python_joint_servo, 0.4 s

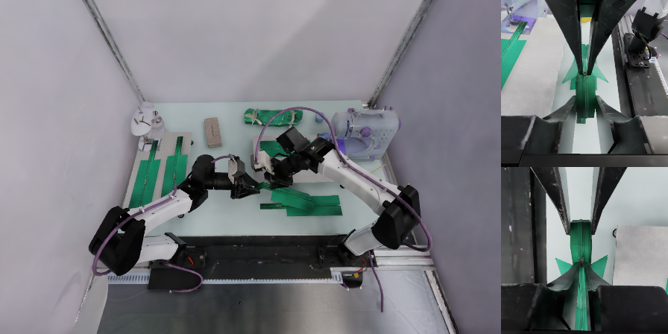R joints 40 85 77 -55 -32 -44, 203 -37 189, -6 64 -77, 100 5 -3, 8. L joints -34 72 31 25 53 7, 199 16 184, 5 -99 -15, -100 -6 8, 25. Camera -183 19 958, 51 2 -86, 0 -100 -2
right.servo_j([0.705, 1.491, 1.342, -0.964, -0.553, -0.762])
right.gripper.move(0.008)
left.servo_j([-0.591, 1.249, 0.544, 0.440, 0.925, 0.129])
left.gripper.move(0.025)

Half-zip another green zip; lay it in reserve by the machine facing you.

right.servo_j([0.553, 1.381, 1.134, -0.934, -0.609, -0.931])
right.gripper.move(0.001)
left.servo_j([-0.592, 1.246, 0.542, 0.468, 0.929, 0.129])
left.gripper.move(0.013)
